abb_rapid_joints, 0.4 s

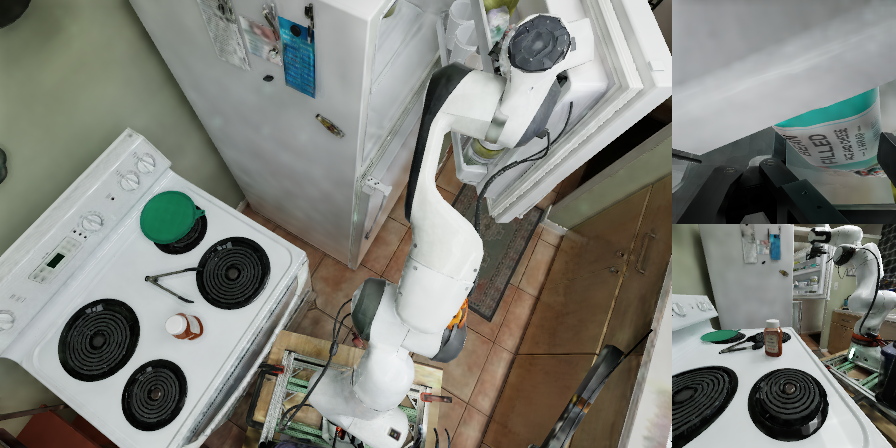R joints -16 23 7 -41 -11 108 13, 742 -175 579, 66 -26 -71, 39 92 3, 64. Camera 101 75 1159, 34 8 -94, 23 -97 0
MoveAbsJ [-15.8,22.8,7.4,-40.9,-10.8,108.3,12.9], vmax, fine, tool0;
g_MoveTo 63.7;

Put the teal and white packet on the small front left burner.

MoveAbsJ [-17.5,17.8,8.5,-50.8,-10.5,118.8,11.2], vmax, fine, tool0;
g_MoveTo 24.2;
